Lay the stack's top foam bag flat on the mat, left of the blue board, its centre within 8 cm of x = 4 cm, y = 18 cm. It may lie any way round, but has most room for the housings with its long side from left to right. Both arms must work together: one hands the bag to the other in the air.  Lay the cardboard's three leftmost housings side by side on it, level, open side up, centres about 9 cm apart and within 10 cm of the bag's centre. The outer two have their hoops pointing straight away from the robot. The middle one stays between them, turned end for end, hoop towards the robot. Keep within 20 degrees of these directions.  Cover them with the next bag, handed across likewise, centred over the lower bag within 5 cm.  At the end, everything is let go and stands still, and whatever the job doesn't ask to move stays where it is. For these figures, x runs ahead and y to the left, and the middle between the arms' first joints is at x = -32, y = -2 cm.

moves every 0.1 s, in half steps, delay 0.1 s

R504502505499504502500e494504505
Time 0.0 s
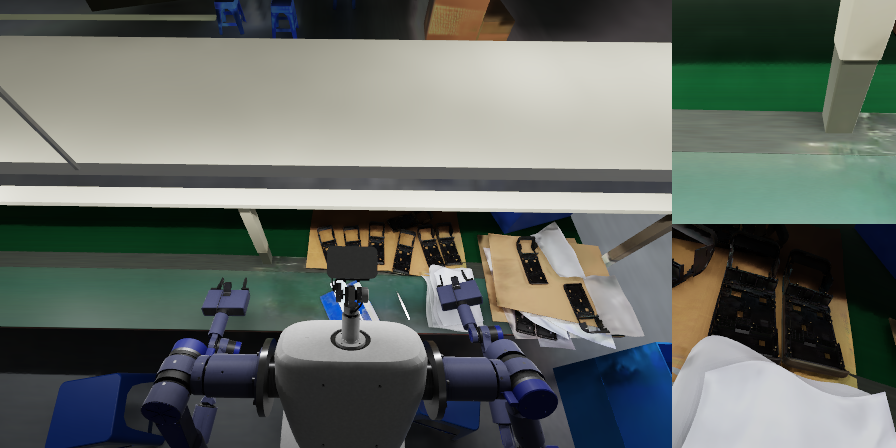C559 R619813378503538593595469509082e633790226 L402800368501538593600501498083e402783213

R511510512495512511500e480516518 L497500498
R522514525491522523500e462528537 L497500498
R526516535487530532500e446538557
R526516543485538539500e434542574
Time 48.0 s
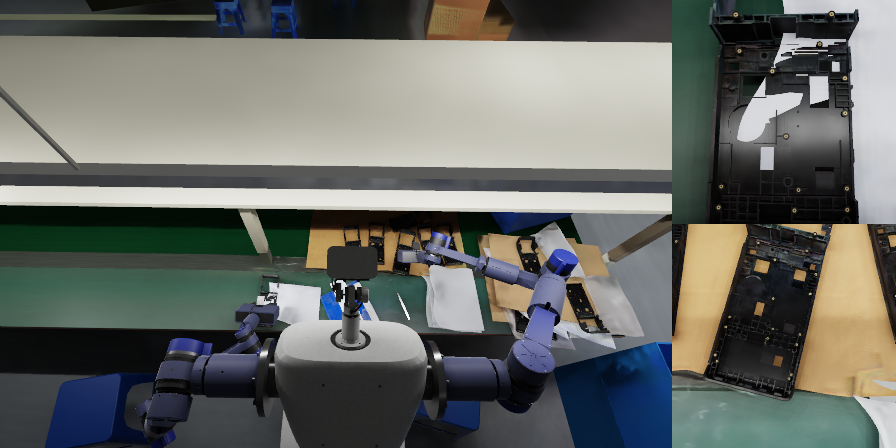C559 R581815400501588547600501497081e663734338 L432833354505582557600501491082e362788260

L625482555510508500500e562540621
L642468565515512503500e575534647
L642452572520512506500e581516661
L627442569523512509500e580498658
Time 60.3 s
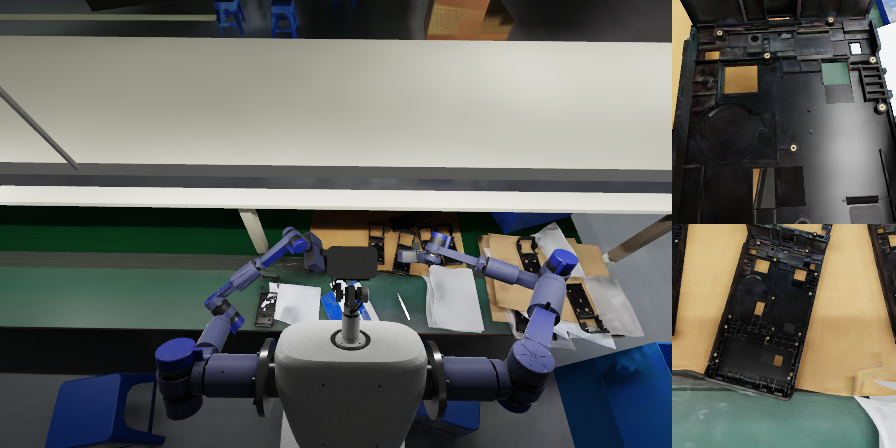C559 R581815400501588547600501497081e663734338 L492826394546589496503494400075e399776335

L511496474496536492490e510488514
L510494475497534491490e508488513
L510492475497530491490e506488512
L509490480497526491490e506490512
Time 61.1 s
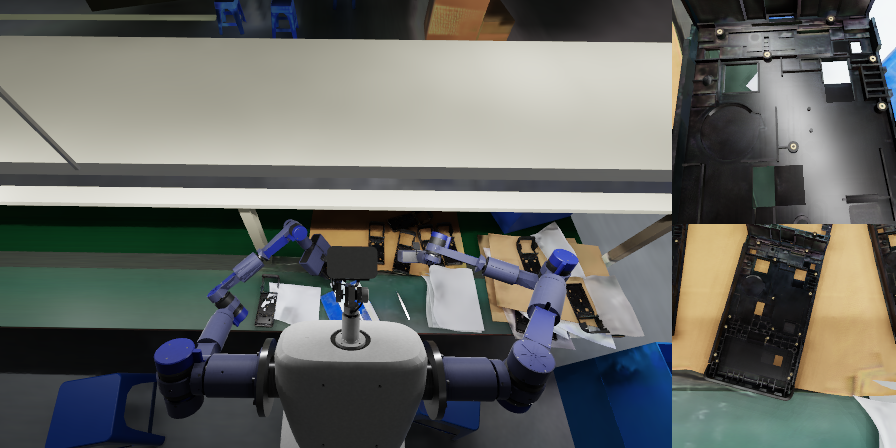C559 R581815400501588547600501497081e663734338 L495823385550582472460493408075e402772340

L502496497e499498502
Le498500499
hold
hold
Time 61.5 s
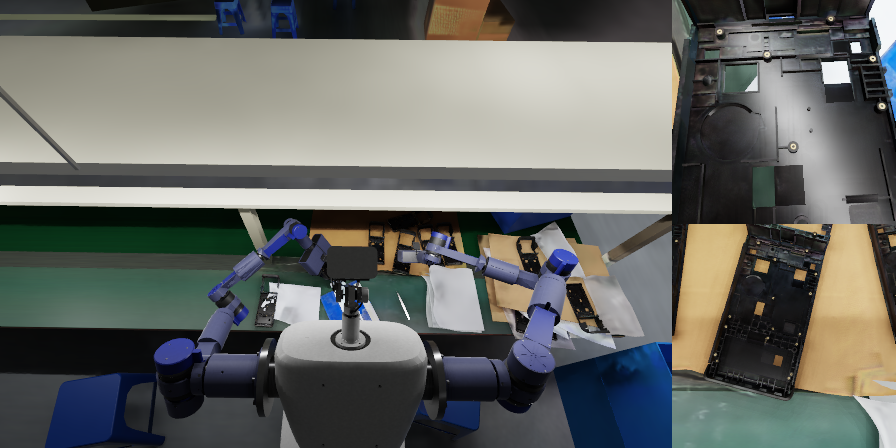C559 R581815400501588547600501497081e663734338 L495822385550581471459493409075e402771340

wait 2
L497502498501502498490e498502499
L490508493504510501490e498502499
L480516486505520503490e502498501
L472520481507528505490e503498502
L463524477507534505490e502498501
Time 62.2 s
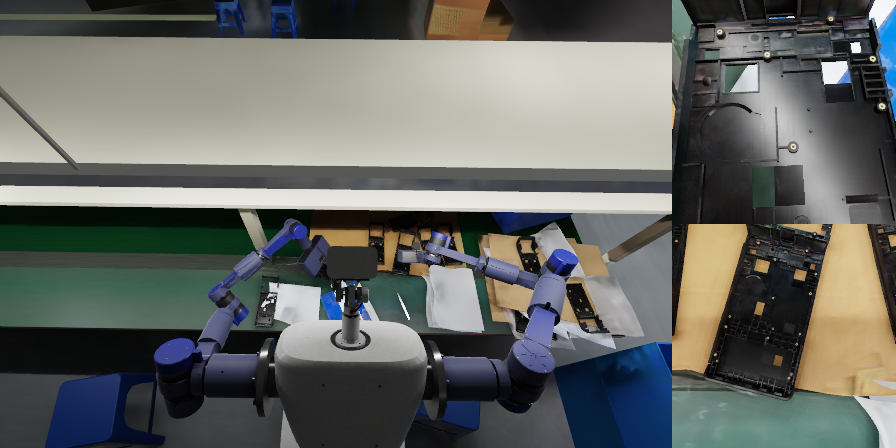C559 R581815400501588547600501497081e663734338 L492824382545583467446497416075e402771341

L455528474507540505490e502498501
L449528472505546506490e503498502
L442526467504550505490e503498502
L438522467503552502490e500498500
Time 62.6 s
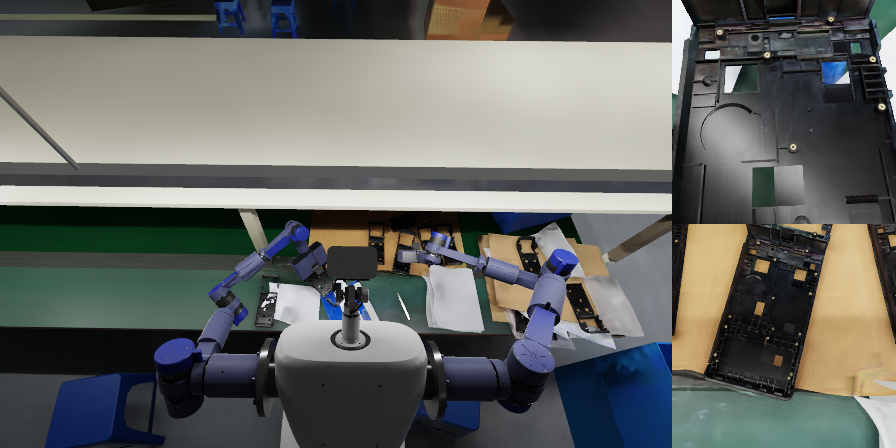C559 R581815400501588547600501497081e663734338 L480830375529586458420497440075e403771341

L437518468499554502490e502498501
L436516470496554502490e503496502
L437512471496550499490e502498501
L438508474492548497490e500500500
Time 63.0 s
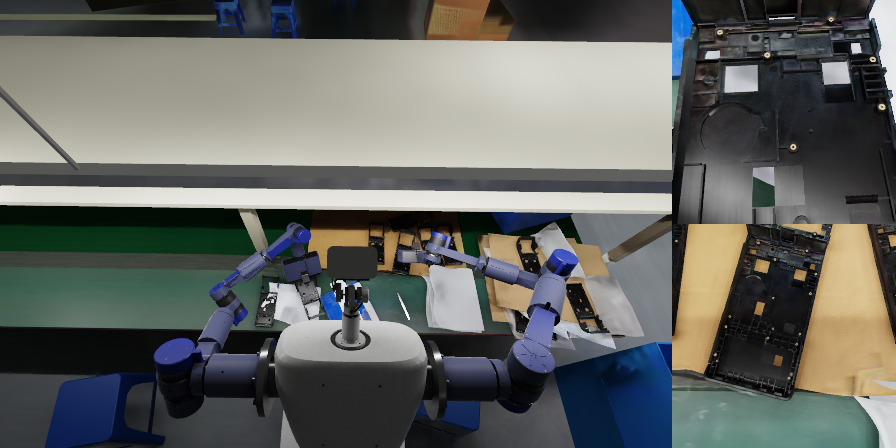C559 R581815400501588547600501497081e663734338 L466834368509585448402498478075e403771341

L442504474490546498490e503498502
L449500479491540499490e503498502
L455498484491534499490e502498501
L463498487490528498490e503498502
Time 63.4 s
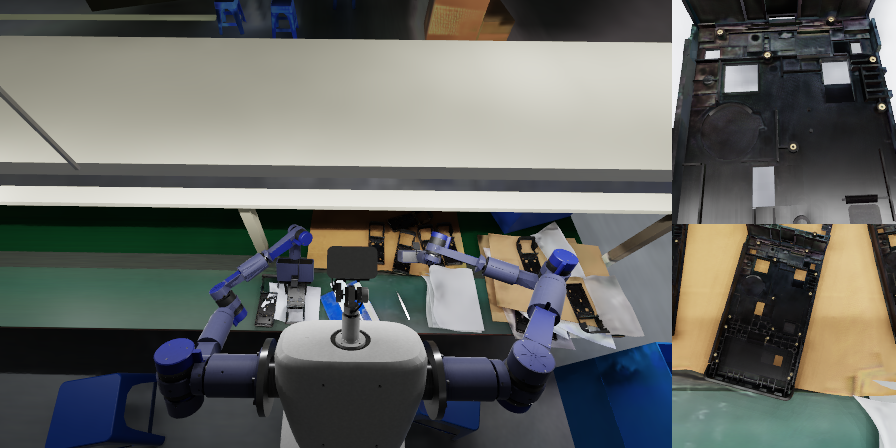C559 R581815400501588547600501497081e663734338 L455834363493581442401499511075e403771341

L474496492491520499490e502498501
L486498495496510499490e500500500
L494500498e498500499
hold
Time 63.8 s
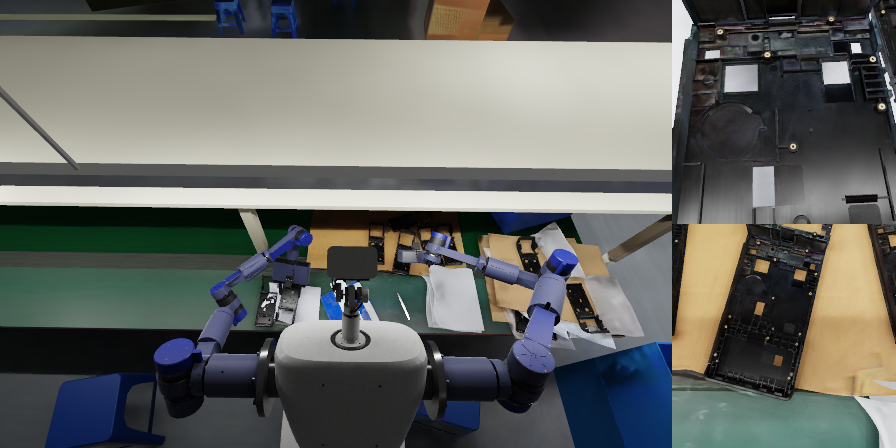C559 R581815400501588547600501497081e663734338 L450834363488579439402501520075e404770341

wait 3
L499510502
L499520502
L498522499
L498522499
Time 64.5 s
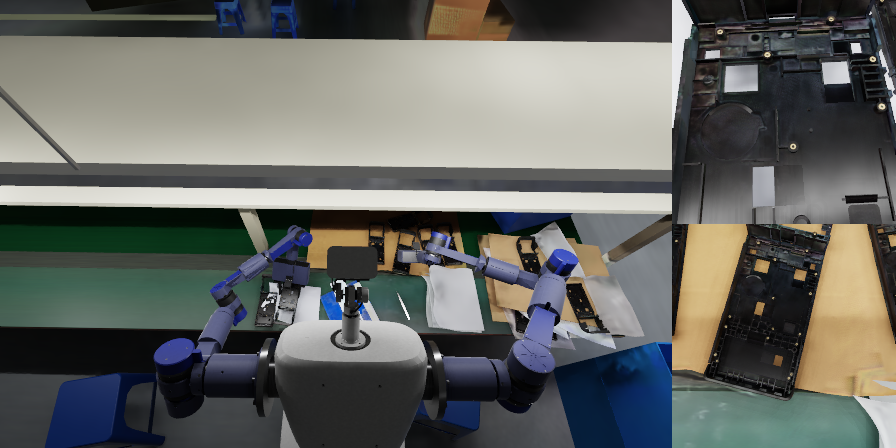C559 R581815400501588547600501497081e663734338 L450836363488579440402501520075e404770341

L497522500
L497520500
L496518499
L496516499
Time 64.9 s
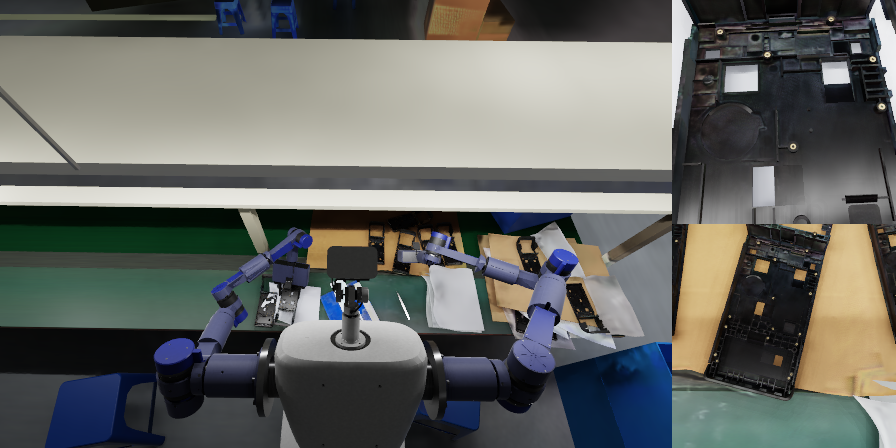C559 R581815400501588547600501497081e663734338 L449840363488579440402501520075e405771341

L496516499
L493516500
L496510499502500501514
L500504500502500501505
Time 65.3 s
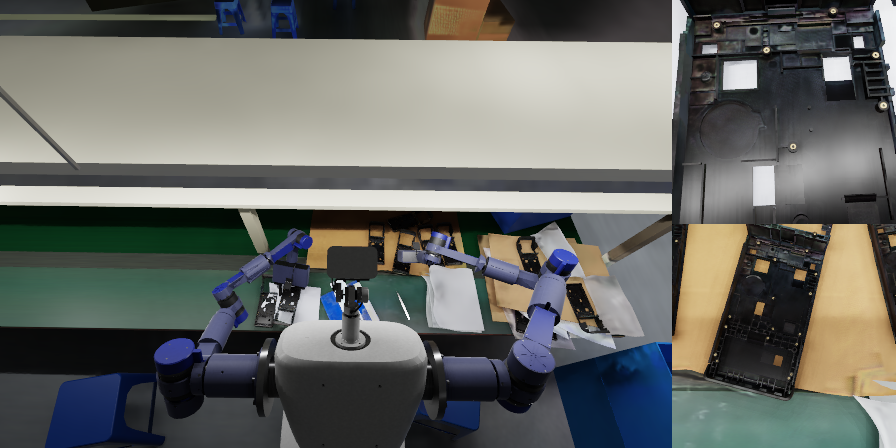C559 R581815400501588547600501497081e663734338 L449842364488579440402502522076e405771341

L498504499
hold
hold
hold
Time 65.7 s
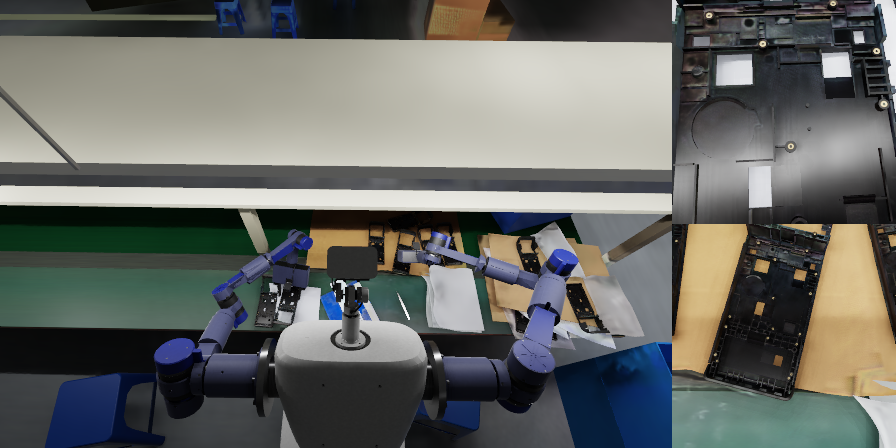C559 R581815400501588547600501497081e663734338 L449843364488580441402501522080e405772340

hold
L500492500
L501482498
L503478500
L502478501e489488509
L502476501e488486511
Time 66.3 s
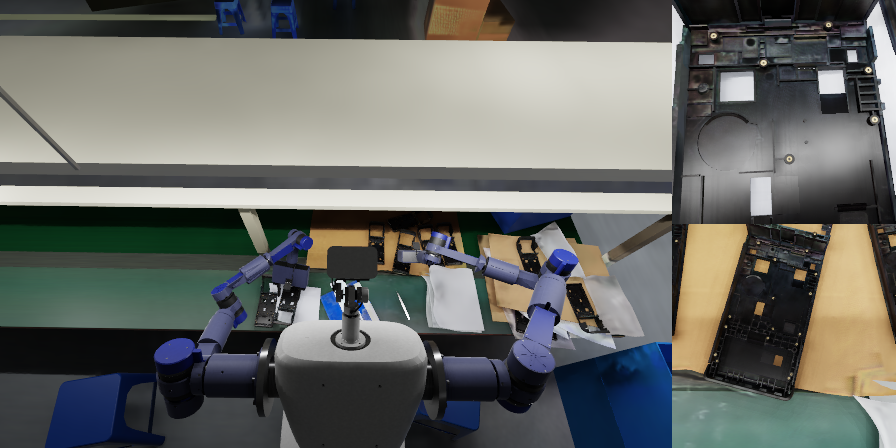C559 R581815400501588547600501497081e663734338 L449840362487579440402501521080e404771341

L499476502
L499478502
L499478502
L500476500
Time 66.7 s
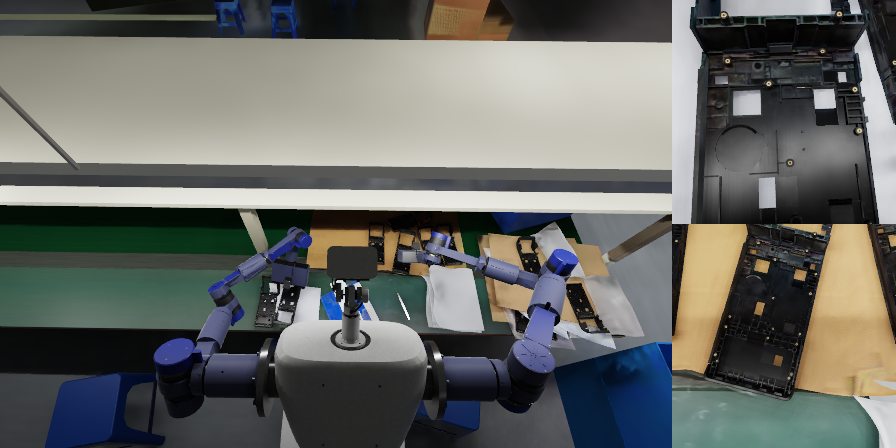C559 R581815400501588547600501497081e663734338 L449835362487579440402500522080e402770342

L500476500
L500488500
hold
Le495492507
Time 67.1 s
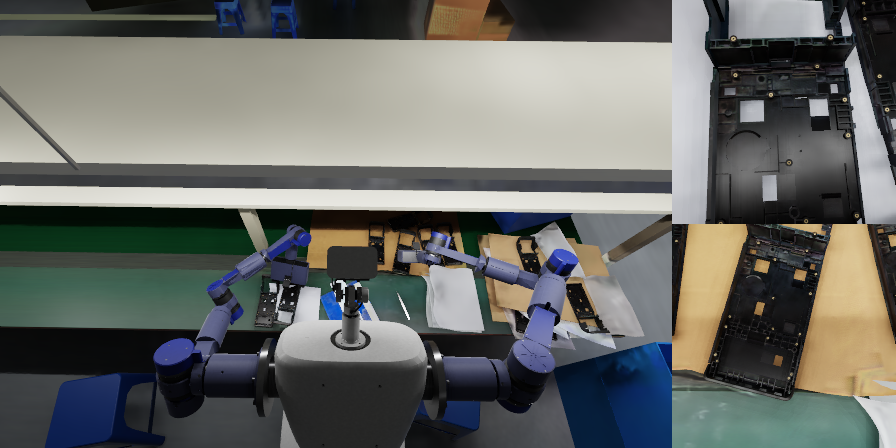C559 R581815400501588547600501497081e663734338 L449832362487579440402500522080e401769343

Le495492507
hold
hold
hold
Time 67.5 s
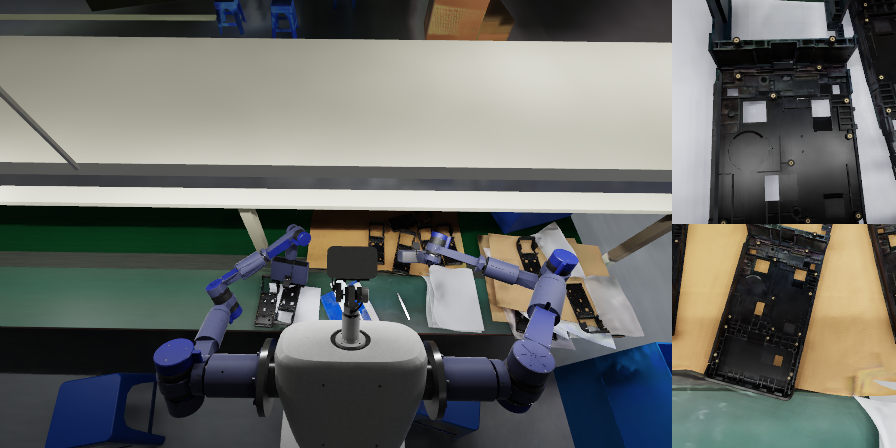C559 R581815400501588547600501497081e663734338 L449832362487579440402501521080e400769342

L508502496500498497500e498502499
L523506484500498490500e499514487
L546510466500496483500e498532472
L568512452499494473500e499546456
L583508443500490466500e498558440
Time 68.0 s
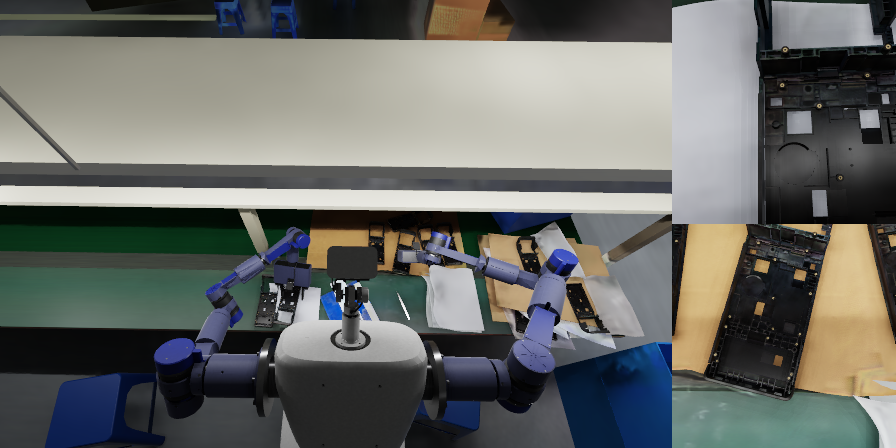C559 R581815400501588547600501497081e663734338 L458833357500580440403513518080e400775336

L591498436500482461500e497566424
L592484437502476455500e495572406
L585470447502468452500e496572390
L568456462500460454500e499568380
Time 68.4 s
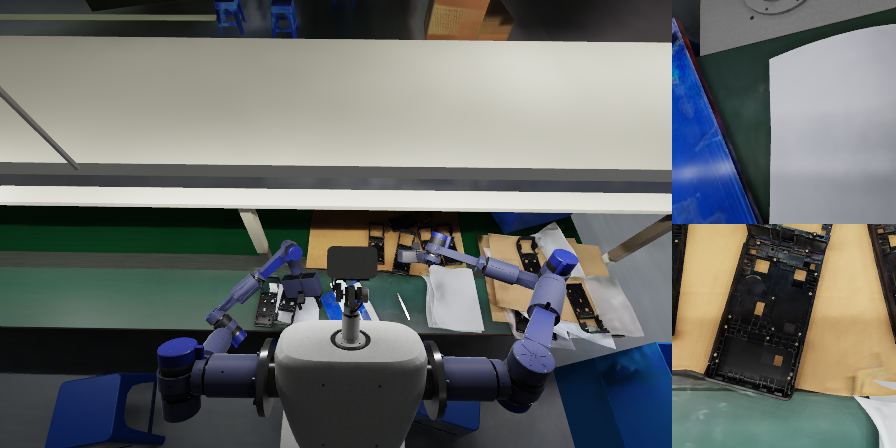C559 R581815400501588547600501497081e663734338 L478830345537575445411545501080e399789317

L544448479501450457500e499562365
L513444495501442460500e498552355
L479444510501438464500e500540349
L443450519501434471500e503526346
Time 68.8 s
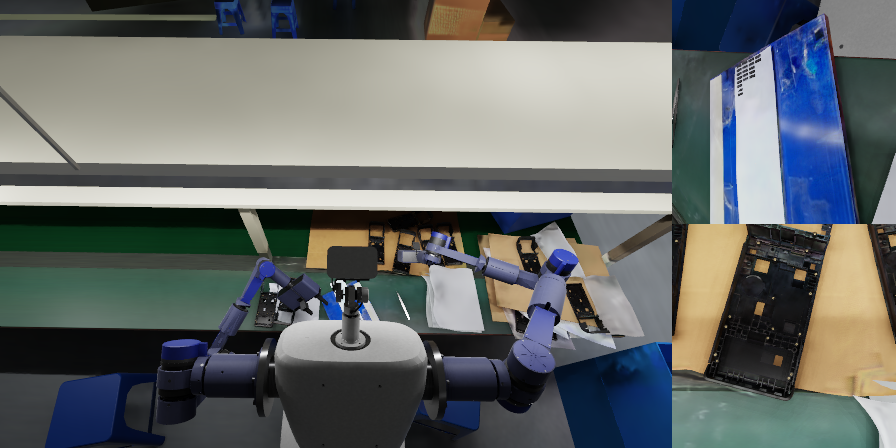C559 R581815400501588547600501497081e663734338 L481817344576558471435570469080e399800288

L410460520499432480500e504512347
L384468517499432487500e505500350
L366476507500434493500e505488357
L360482495500438497500e506480368
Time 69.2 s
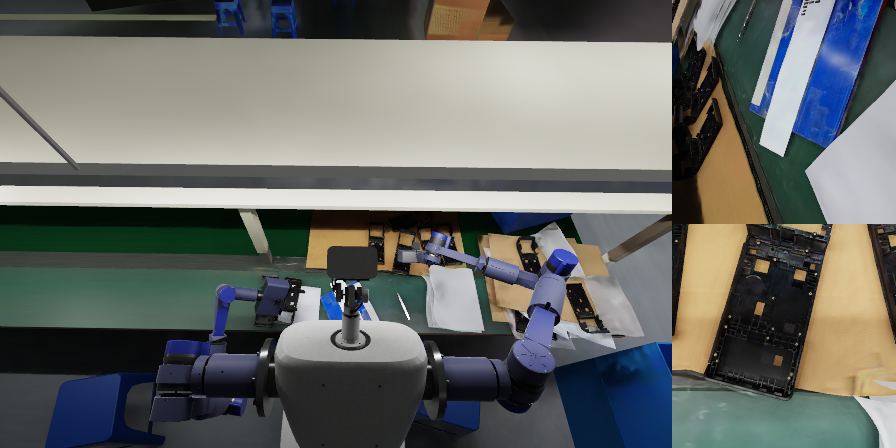C559 R581815400501588547600501497081e663734338 L458809349586549516467576444080e400801258

L361484486499446504500e507474385
L374484481500454507500e506472407
L396484479500464507500e505474426
L426488477499474504500e503478446
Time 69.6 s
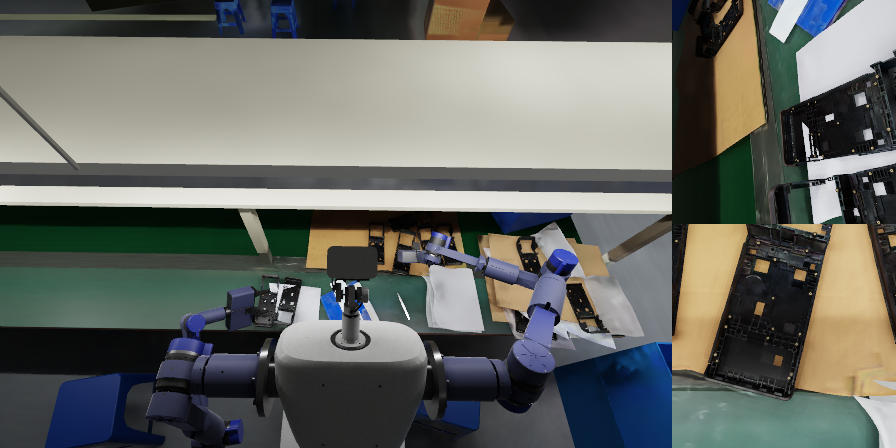C559 R581815400501588547600501497081e663734338 L430806346573552545486575435080e401797237

L459492489500486503500e502486470
L488496496e501496491
hold
hold
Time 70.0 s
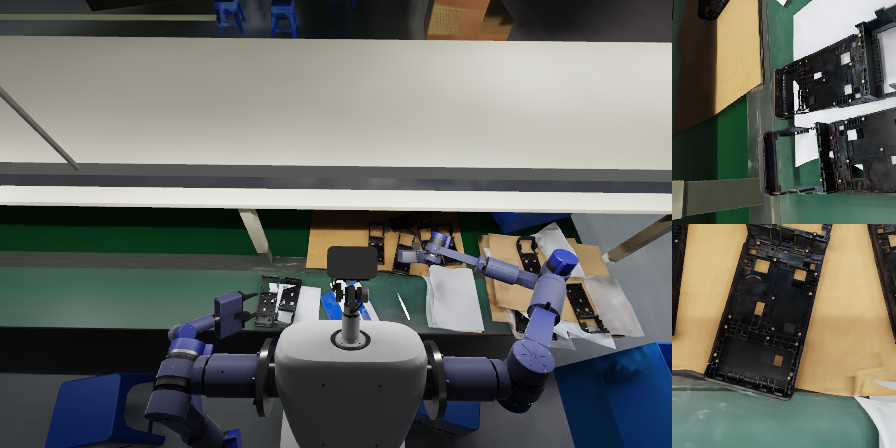C559 R581815400501588547600501497081e663734338 L425806344569554549489574434080e401795232

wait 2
L505508506502506504500e495504511
L512532521507520515500e481516541
L519558540512538525500e465526575
L514576556514552536500e449530608
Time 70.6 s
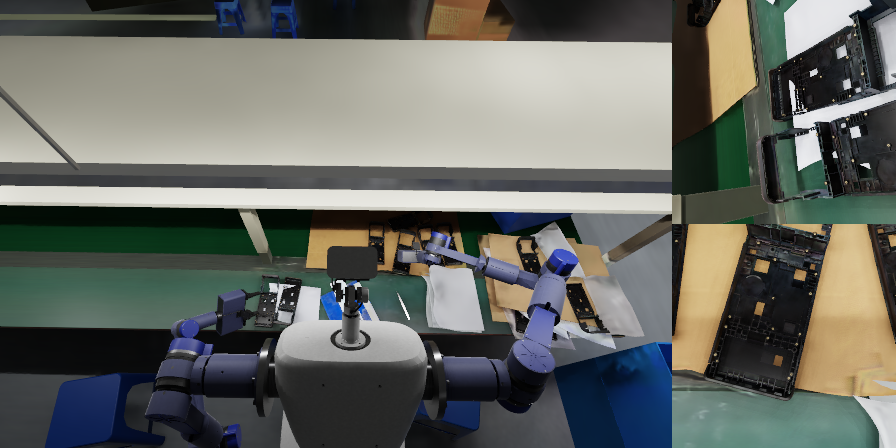C559 R581815400501588547600501497081e663734338 L427812348570558541472575440080e397797241

L500582563516558543500e445524625
L483578566515558545500e445512625
L469564562510552541500e448502617
L463546550509542533500e459496594
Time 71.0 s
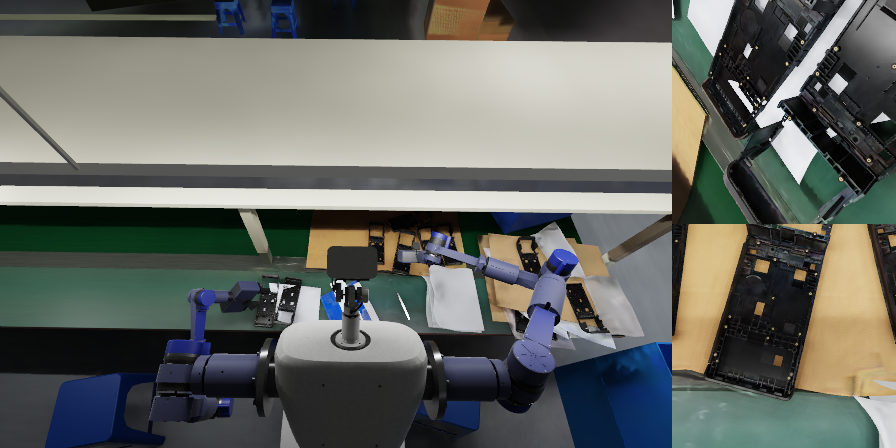C559 R581815400501588547600501497081e663734338 L424830361561577519429564470080e388800262

L473524532505524521500e476494556
L490506515501508508500e491498523
L498500503
hold
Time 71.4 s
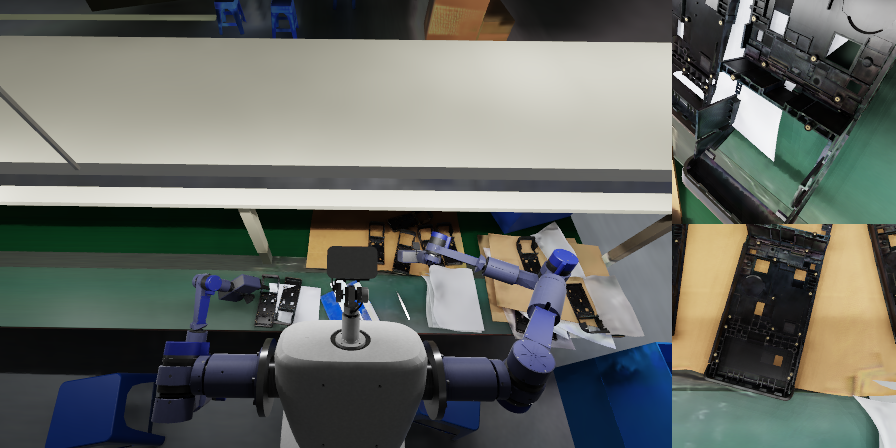C559 R581815400501588547600501497081e663734338 L420833365555582515421557480080e383800272

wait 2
L503508500
L504512501
L503510500
L503510500e476492493
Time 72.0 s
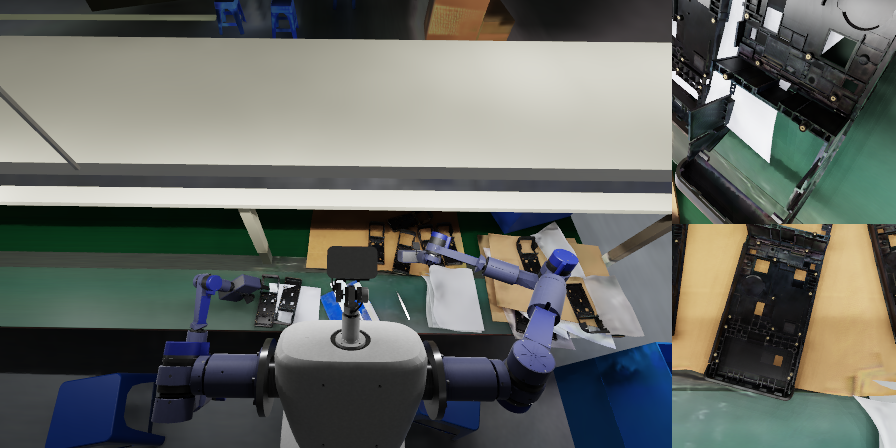C559 R581815400501588547600501497081e663734338 L420834366555582515420557480080e383800272

L506510499e469490493
L501510498
L501506498
L503506500
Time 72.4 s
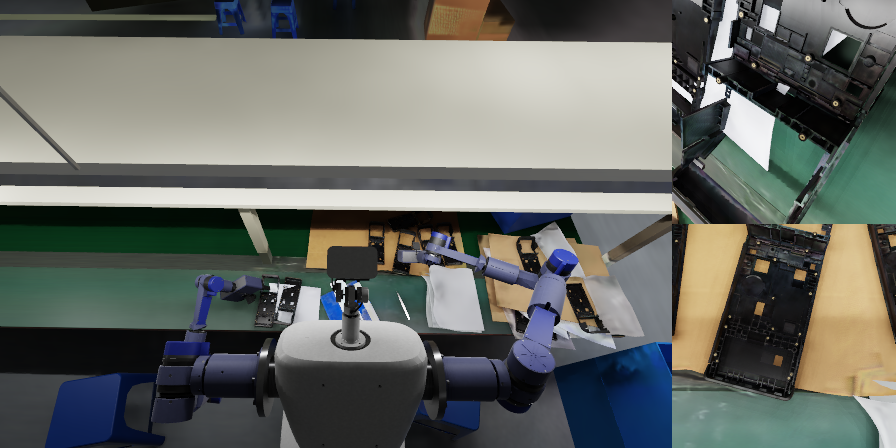C559 R581815400501588547600501497081e663734338 L421836366555582515420557481080e379799271

L503508500e478492497
L503508500e473490496
L500508500
hold
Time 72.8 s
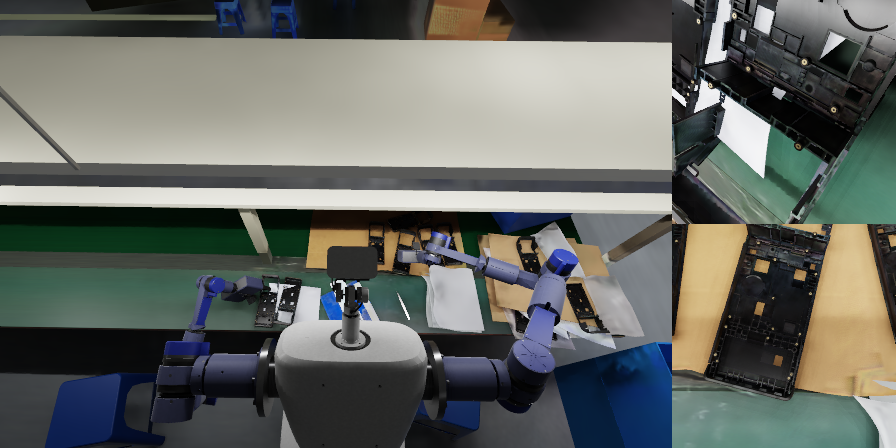C559 R581815400501588547600501497081e663734338 L422838366555582515420557481080e377798271

L503502500
L506502499e482494497
L506502499e480492498
L503500500
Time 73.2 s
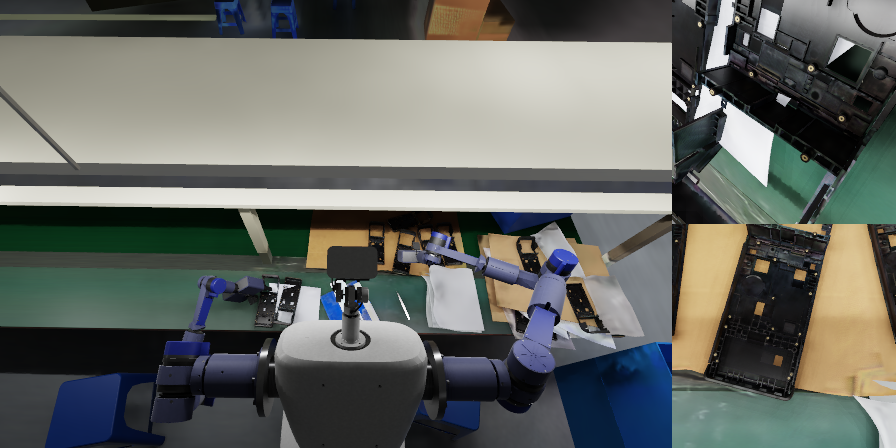C559 R581815400501588547600501497081e663734338 L423838366555582515420557481080e375797271

L507500500
L507500500
L507500500
L507502497e484494499
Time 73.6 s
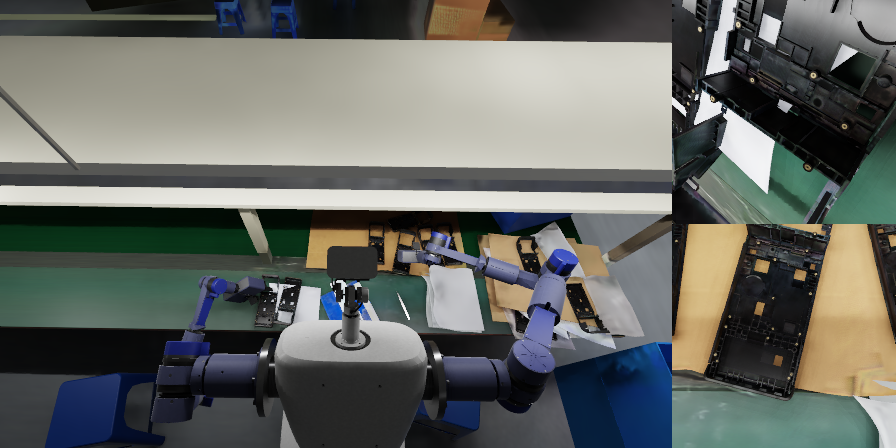C559 R581815400501588547600501497081e663734338 L424839365555582515420557481080e374797271

L506500499e481492499
hold
hold
hold
